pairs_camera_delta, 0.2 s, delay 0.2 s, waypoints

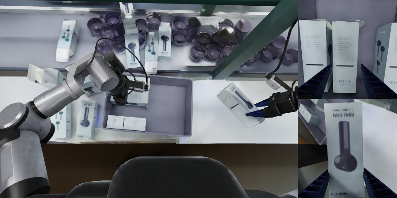R 413 45 698, -60 22 77, 65 -42 63, 68. L -100 -17 814, 24 27 93, -8 96 -26, 66. Camera 884, 3 -25 -97

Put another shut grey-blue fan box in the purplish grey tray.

R: position x=-50 y=-17 z=-8 rotation rx=+0.5 ry=+0.7 rz=-0.2 grip=-4 | L: position x=+3 y=-11 z=-41 rotation rx=+0.6 ry=+0.1 rz=-0.2 grip=+9
